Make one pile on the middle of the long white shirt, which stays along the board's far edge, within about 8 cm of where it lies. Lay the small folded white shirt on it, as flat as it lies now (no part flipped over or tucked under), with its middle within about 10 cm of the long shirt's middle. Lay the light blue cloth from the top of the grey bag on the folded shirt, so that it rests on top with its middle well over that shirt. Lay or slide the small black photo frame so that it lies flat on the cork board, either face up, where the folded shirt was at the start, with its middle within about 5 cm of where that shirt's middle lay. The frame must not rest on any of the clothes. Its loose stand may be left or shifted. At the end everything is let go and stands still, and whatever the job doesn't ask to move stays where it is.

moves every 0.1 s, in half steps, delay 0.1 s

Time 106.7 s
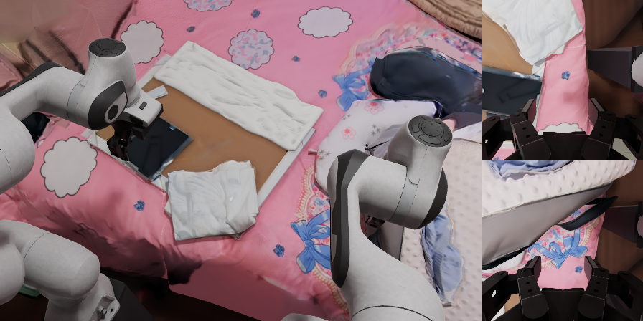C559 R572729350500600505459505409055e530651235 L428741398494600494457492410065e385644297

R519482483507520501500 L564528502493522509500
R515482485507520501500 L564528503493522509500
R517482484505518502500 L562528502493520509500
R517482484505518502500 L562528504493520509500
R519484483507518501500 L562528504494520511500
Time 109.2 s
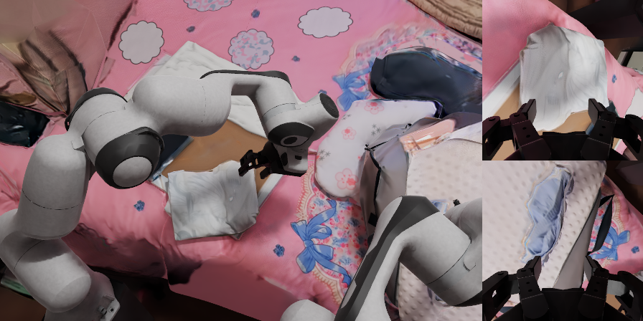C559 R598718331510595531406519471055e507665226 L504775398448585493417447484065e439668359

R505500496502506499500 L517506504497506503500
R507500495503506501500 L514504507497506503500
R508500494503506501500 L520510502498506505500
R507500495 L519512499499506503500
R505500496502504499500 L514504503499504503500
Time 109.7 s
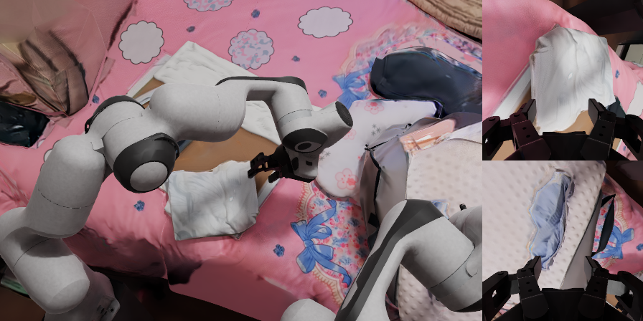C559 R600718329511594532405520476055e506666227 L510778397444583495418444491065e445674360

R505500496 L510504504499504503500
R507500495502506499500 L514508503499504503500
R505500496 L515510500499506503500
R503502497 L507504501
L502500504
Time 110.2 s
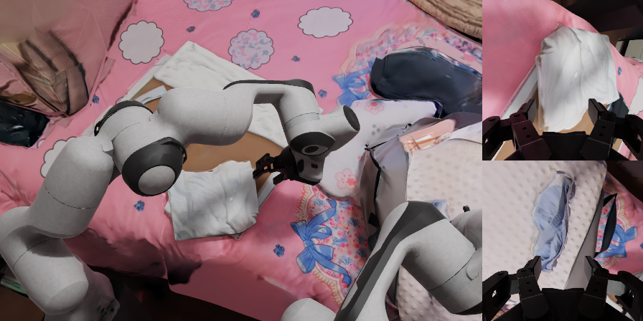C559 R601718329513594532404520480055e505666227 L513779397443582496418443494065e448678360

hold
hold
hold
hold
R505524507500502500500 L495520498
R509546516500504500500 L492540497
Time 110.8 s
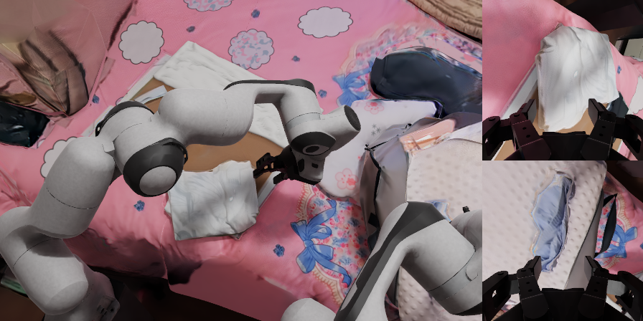C559 R601719329513594532404520480055e505666227 L513779398443582496418443495065e448679360

R512564523500506500500 L488554496
R513560525 L488552498
R510554524500504500500 L488546498502502499500
R507550521501504502500 L490544498
R504534516 L494530496
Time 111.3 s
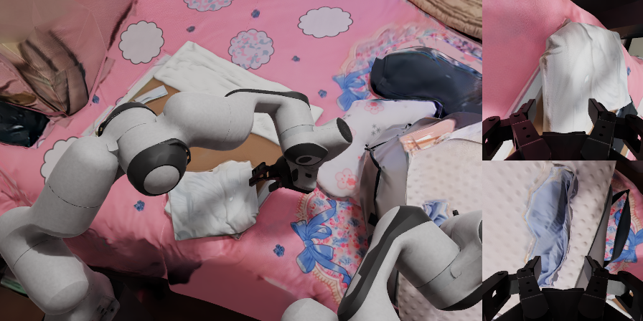C559 R604733333514594532403520483055e508661231 L510791397442582497418442496065e449681362

R504526514 L495522498
R505524511 L494516500
R504530514 L491522499
R504518509 L494516500
R501510508 L496510502
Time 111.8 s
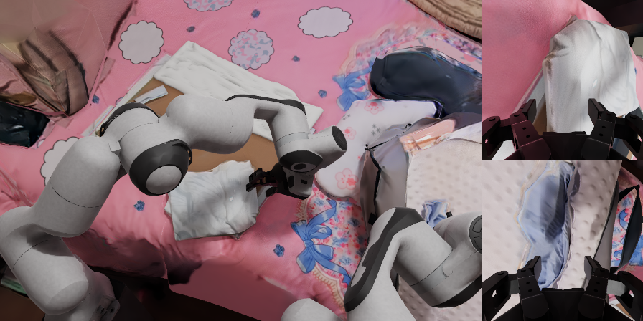C559 R605740336514594532403520484055e512656235 L508797396442582497419442496065e449682362

R500510506 L496506502
R501516508 L496510500
R504516509 L496510500
R503514507 L496510500
R501514508 L494510502
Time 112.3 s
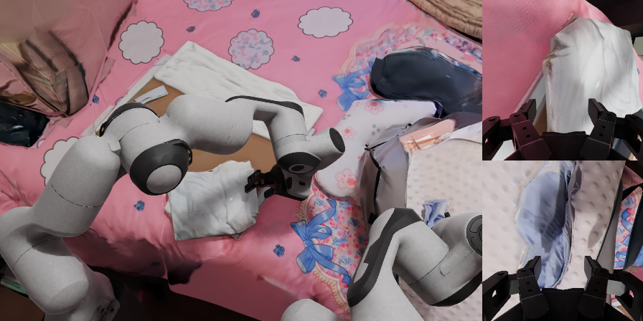C559 R605743337514594532403520484055e515655237 L507799396442582497418442496065e449682363

R500510506 L496508502
R500504504 L498504501
hold
hold
hold
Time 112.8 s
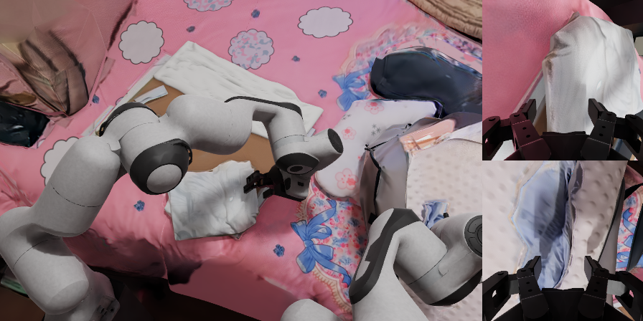C559 R605745337514594532403520484055e516654238 L506800396442582497418442496065e449682363

hold
hold
hold
hold
hold
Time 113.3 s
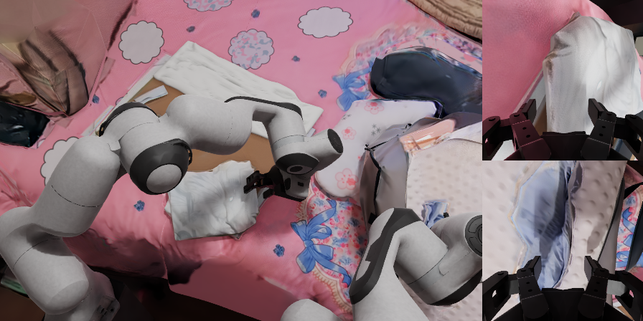C559 R605745337514594532403520484055e516654237 L506800396443582497418442495065e449682363

hold
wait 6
R500500500500502500460 L500500500500502500460
R500500500500502500460 L500500500500502500460
R500500500500500500460 L500500500497500499460
R500500500499500498460 L500500500497500499460
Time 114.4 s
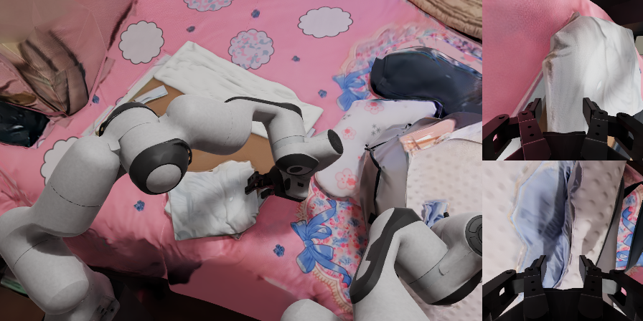C559 R605745338514594532403519485038e516653238 L506800396443582498418443496047e449682363

R500500500500500500467 L502500499498500501460
R500502500500500500469 L502500499500500500467
R500502500500500500470 L502500499500500500476
R500502500500500500470 L501504502500500500486
L498504501500500500490
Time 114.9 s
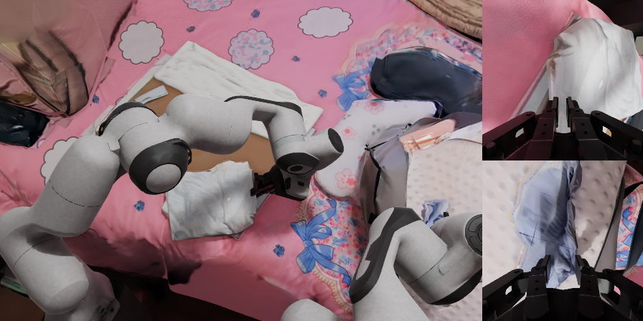C559 R605745338514594532403520484031e516653238 L506800396443582497418443496010e449682363

L498504501500500500490
L498504501500500500490
hold
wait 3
R500450500502498504490 L500454500500500494490
R500402500501496508490 L500406500501500487490
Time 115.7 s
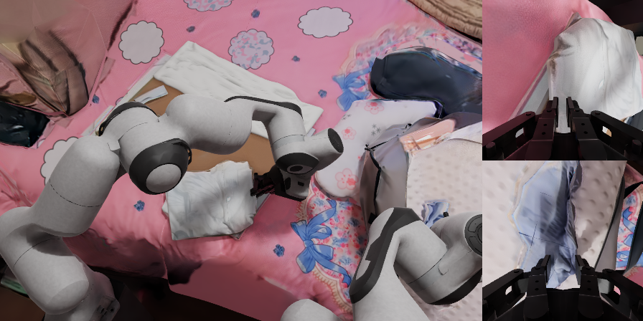C559 R605744338514594532403519484030e516654237 L506799396443582497418443496010e447680362

R497362499503494512490 L500364500501500482490
R495368498502494514490 L498362494502500484490
R496384500501494513490 L499384492500500485490
R496380502501494513490 L500386494498502486490
R496422502501496508490 L498424496498502490490
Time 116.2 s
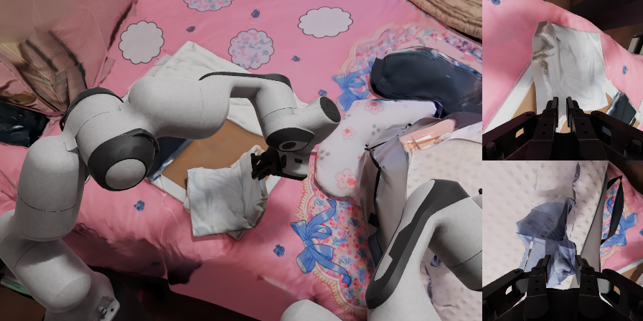C559 R605715338503594534402511481030e515656234 L507770397456590498411456495010e436664356

R498472501 L496472495
R498510501 L500512494
L503504497
R497488499 L502486499
R497490497 L499486498
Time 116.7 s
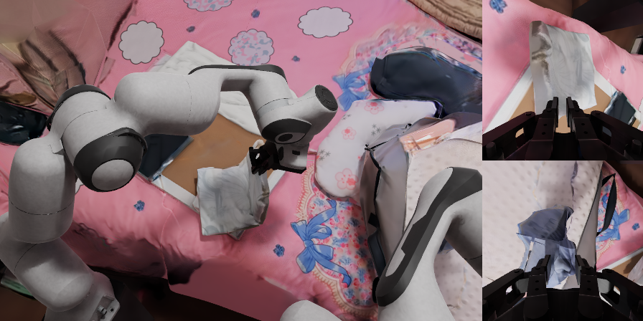C559 R606709338501594534402508480030e517655234 L507765396458591497409458496010e432660354

R496496500 L499496498
hold
hold
hold
hold
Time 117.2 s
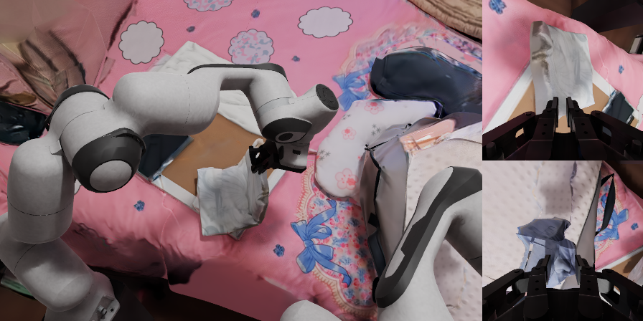C559 R605708338500594534402508479030e517655234 L507764396458591498409458496010e432659353

hold
hold
hold
hold
hold
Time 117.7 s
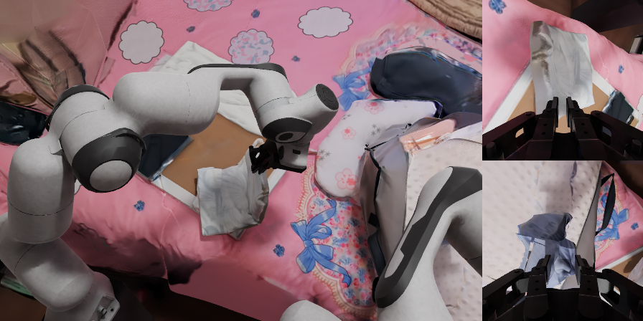C559 R605708338500594534402508479030e517655234 L507764396458591498409458496010e432659353

hold
hold
hold
hold
hold
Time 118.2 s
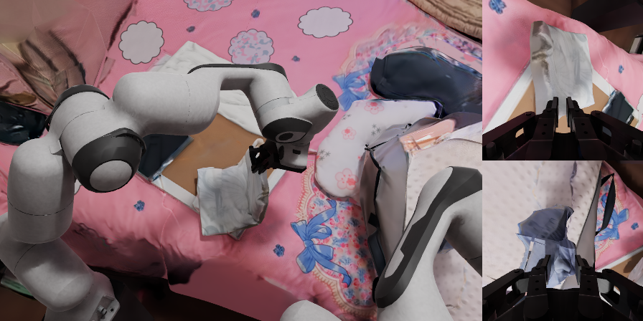C559 R605708338500594534402508479030e517655234 L507764396458591498409458496010e432659353

hold
R493498505 L500470500501500491490
R486496512500500504490 L503442501501500482490
R479494517498500505490 L497418499501498476490
R486494512 L494448496500498485490
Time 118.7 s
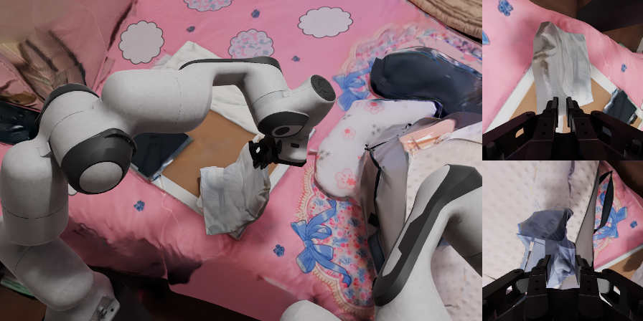C559 R603708339499594534402507480030e517655234 L508756397465594499406465496010e428656351

R486492514500498504490 L500460500501490487490
R483494516500498506490 L507454506502482488490
R479494517499498507490 L505430511501480487490
R482494520 L500424511502478488490
R481494521500500504490 L505434511502476488490
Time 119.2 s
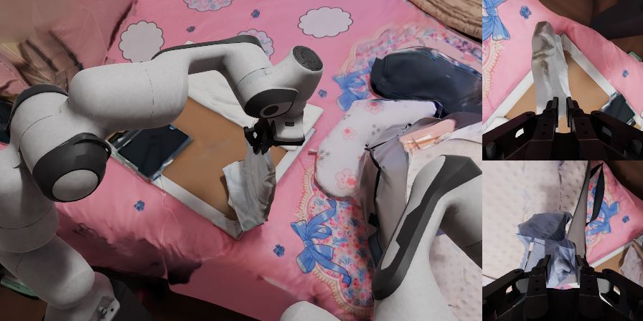C559 R599707343495594534402503479030e518654235 L508741399477597497404477484010e421650345

R482496520500500504490 L504438514502476488490
R481498523 L506436519500472489490
R480498530501498502490 L509438527502466488490
R485498521 L507464521500478494490
R485500521 L506484519499478498490
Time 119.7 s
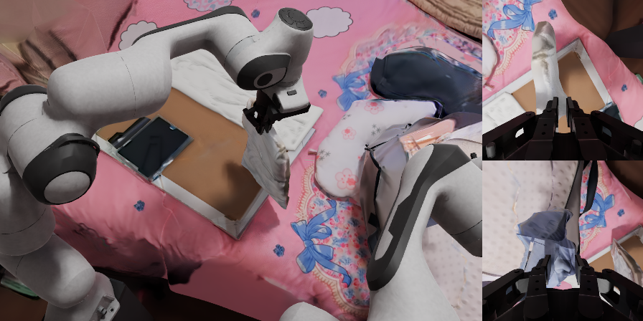C559 R594706349493594534402501478030e520653236 L509725404487599495409486460010e418648343

R482500525 L509498522498468501490
R476500536503500501490 L515496541499460498490
R479500537 L511494543499460498490
R479500533 L514498540500462500490
R475500534503500501490 L514498540500462500490
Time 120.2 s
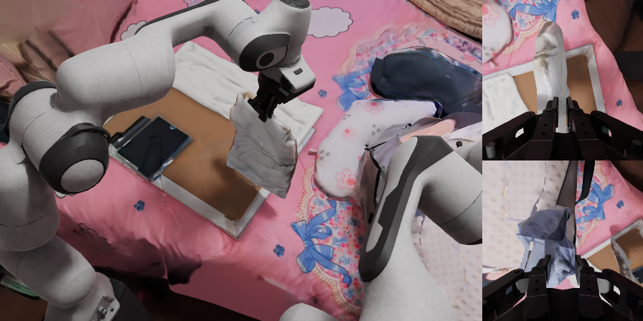C559 R589706355493593536402501478030e521652237 L511724413490599491426486434010e421652349

R476498536 L517498541500462500490
R479500533 L513498542499462498490
R478500535 L514498540497462499490
R476498536503500501490 L515496541497460499490
R478498535 L515498541498462501490
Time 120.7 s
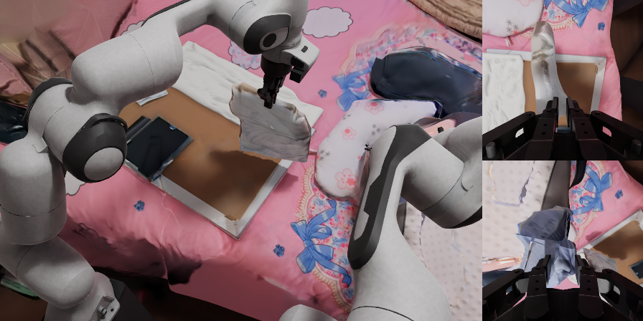C559 R582706364492593537402501478030e522651239 L514724424494599488454486413010e425657356

R479500533 L515498537498462501490
R478502535 L514496533496462500490
R476500536503500501490 L514496533496462500490
R478500535 L512496534496462500490
R477502533 L513498531494462500490
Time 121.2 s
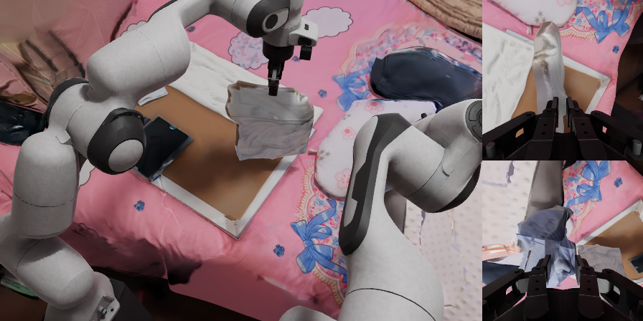C559 R577706372492592539402501478030e524649242 L517724434498599484487484402010e430665364

R478504535503500501490 L513496525491462499490
R479504537 L509496522490464498490
R478506535 L508496510487464495490
R477506533 L505496502482466494490
R479506537503500501490 L504496500481466495490
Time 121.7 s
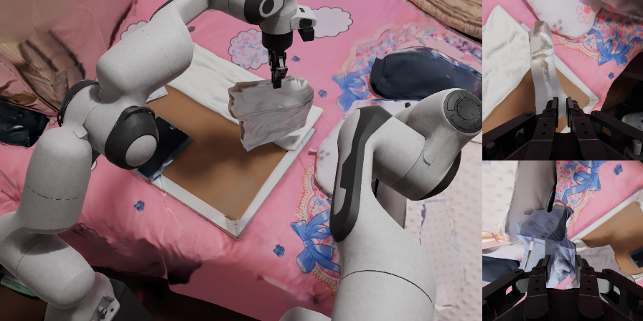C559 R571707380492591541402501478030e526647246 L519724439506597475520475405010e433672370

R480506534 L505496502482466494490
R478510535 L508496503484466492490
R478510535502500499490 L505496507484466492490
R479508537 L508498520482466488490
R480510534503500501490 L513498531480468484490
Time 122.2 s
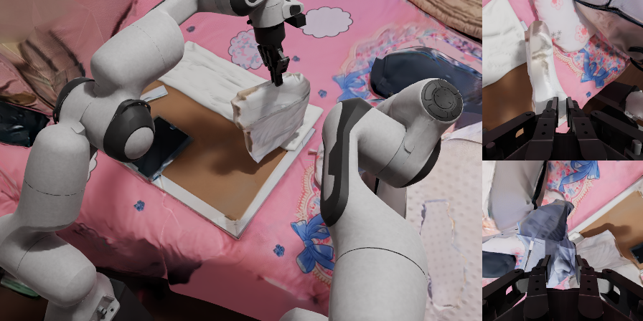C559 R565709389492590542402501479030e528645251 L520724441521591464545458421010e430674374

R480512534 L517498541482468482490
R482512536 L516498539482470484490
R482514536503500501490 L519494535482470484490
R480514536 L519494535482468484490
R480516534 L519496546484468483490
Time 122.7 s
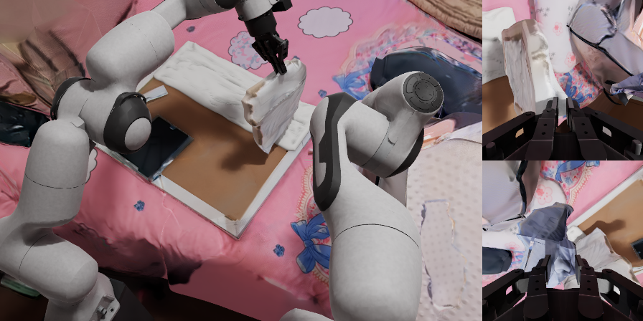C559 R561713397491589544402501479030e530643257 L523724451544580459558440444010e426678380

R480516534503498501490 L520496552486468482490
R480514536 L523494560490468480490
R482516534 L523496566491468478490
R482516534 L523496566491470478490
R480514536503500501490 L523498566489470479490
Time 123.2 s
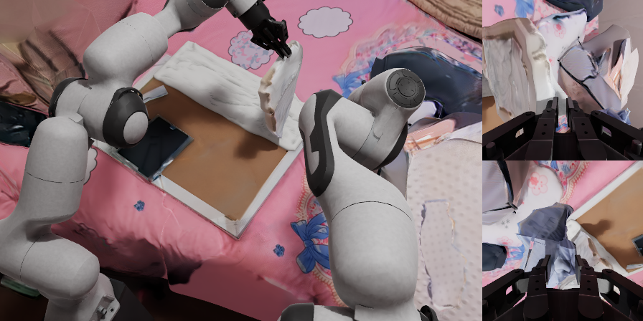C559 R556717405490589545402501478030e533642264 L527723466567566467559425469010e423682384

R482516534 L518500564490468480490
R482518534 L512502560492468480490
R480516534502500499490 L491522545495480487490
R482514536 L474538532498492496490
R482516534503500501490 L459546521
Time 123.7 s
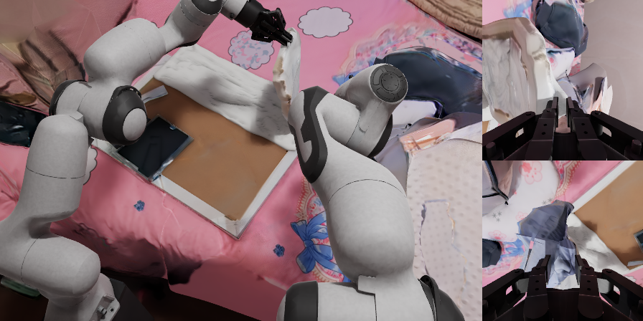C559 R551721413490588547402501478030e535641272 L528727480581554479553416487010e421686387

R482518534 L457544516
R482516536 L452546509502500504490
R480516536502500499490 L450544510502500506490
R482514536 L446540512503500507490
R482518534502500499490 L444540512501498508490
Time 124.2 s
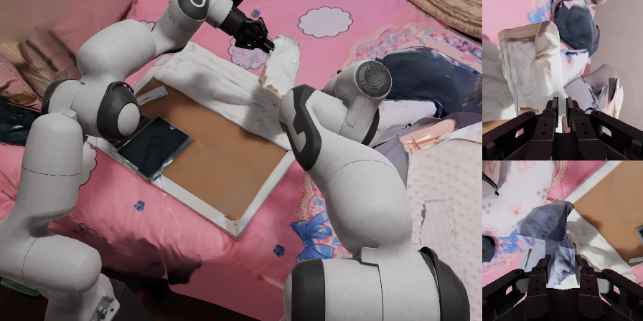C559 R547725421490587549402501479030e538641280 L516739485580557480555418486010e416687389

R482518534503500501490 L442540511502498510490
R482516536 L444536512504500509490
R482516536 L444534512503500507490
R480516536502500499490 L444538512501500508490
R480516536 L443542513501500508490
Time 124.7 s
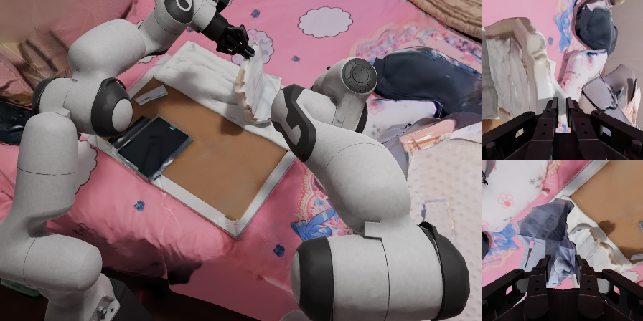C559 R542730429489586550402500479030e540642288 L502749488576563481561422485010e412686390

R482518534 L444542512502500510490
R482518534502498499490 L447542513503500507490
R482516536 L444540512504500509490
R482518534503500501490 L447542513502500510490
R482516534 L447544513502498510490
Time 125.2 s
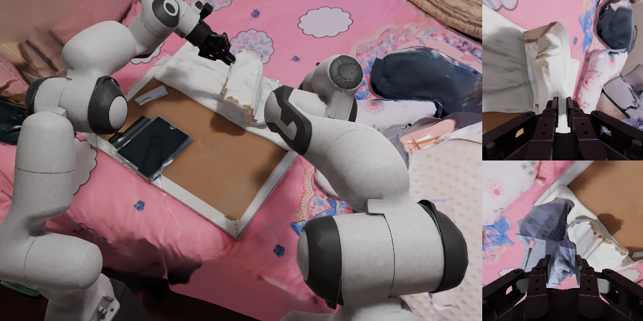C559 R538734437489585552402501478030e543644297 L487760492570569482567427483010e408687392

R480516536503500501490 L452546514502500510490
R480518536 L447548513504500509490
R482518536502500499490 L450546515505500511490
R483518533 L450546515504498509490
R482516534504500498490 L450546515502498510490
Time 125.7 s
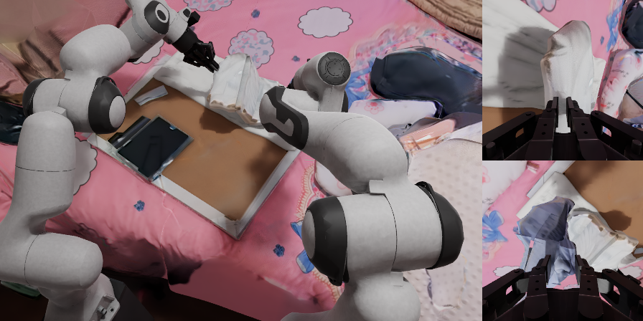C559 R533739445489584553402500479030e546647305 L474772495564575484573434482010e406690393

R480518536 L450548515502500510490
R482520536 L453550513505500511490
R484518535502500499490 L460550513504500509490
R490508522 L477530507502498506490
R491510519 L480528508502500504490
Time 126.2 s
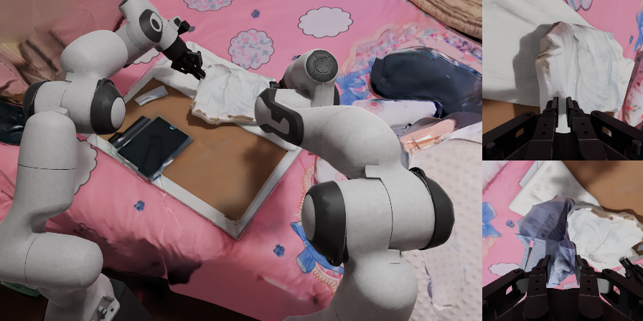C559 R529743453489583555402501479030e546651313 L462784497558580485578440481010e405694395

R491510519 L482528508502500506490
R488514524 L478538509502498506490
R494510516 L488522507
R496506510502500499490 L492512506502500504490
R496504510 L492512506
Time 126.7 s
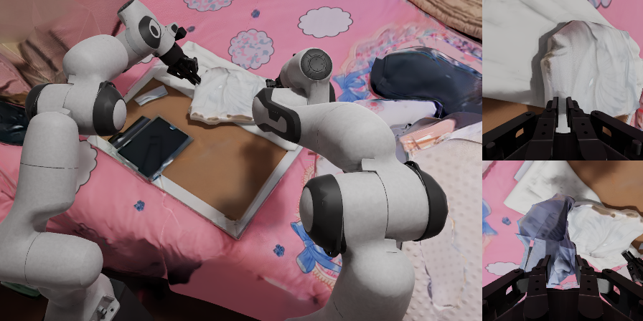C559 R527745457489583555402501479030e546654317 L458791499555582486580443480010e404697397

R492508512 L489520505
R494508511 L491518504
R496504510 L491510504503498501490
R495504509 L491510504503498503490
R496506510 L493512503
